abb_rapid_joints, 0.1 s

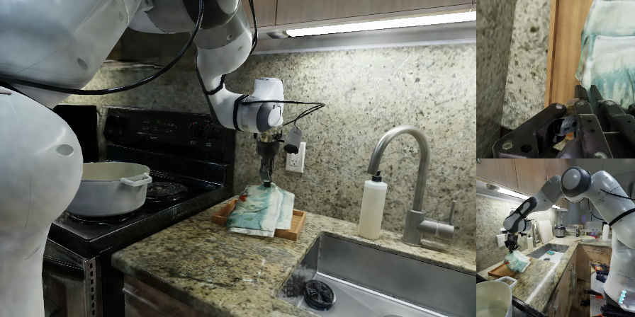R joints 1 35 3 -93 3 147 -102, 769 52 125, 31 6 -95, -92 -22 -31, 9. Camera -77 -314 377, 85 49 -19, 51 -86 5
MoveAbsJ [0.8,35.2,3.1,-92.8,2.9,147.2,-102.1], vmax, fine, tool0;
g_MoveTo 9.1;

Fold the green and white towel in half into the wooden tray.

MoveAbsJ [1.9,39.4,2.8,-85.9,2.8,143.9,-100.4], vmax, fine, tool0;
g_MoveTo 0.0;
